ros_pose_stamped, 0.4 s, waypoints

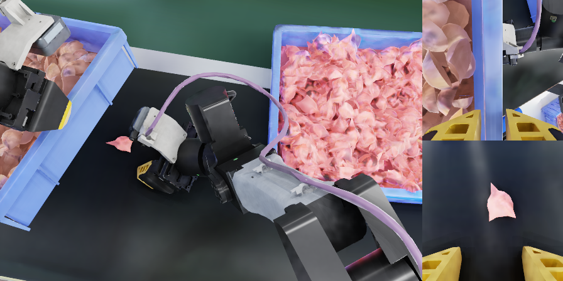R 329 139 13, 12 78 -62, 98 -18 -3, 45. L 287 222 235, 18 -47 -86, -28 -87 41, 14. Camera 57 -9 800, 37 7 -93, 18 -98 0
right_pose: {position: {x: 0.3294, y: 0.1394, z: 0.0133}, orientation: {x: -0.695, y: -0.572, z: -0.324, w: 0.291}}
right_gripper: {position: 0.0447}
left_pose: {position: {x: 0.2871, y: 0.2223, z: 0.2345}, orientation: {x: 0.959, y: -0.116, z: 0.121, w: 0.230}}
left_gripper: {position: 0.0144}

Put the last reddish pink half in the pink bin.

right_pose: {position: {x: 0.3373, y: 0.1526, z: 0.0283}, orientation: {x: -0.686, y: -0.568, z: -0.346, w: 0.295}}
right_gripper: {position: 0.0451}
left_pose: {position: {x: 0.2870, y: 0.2223, z: 0.2345}, orientation: {x: 0.959, y: -0.116, z: 0.121, w: 0.229}}
left_gripper: {position: 0.0000}
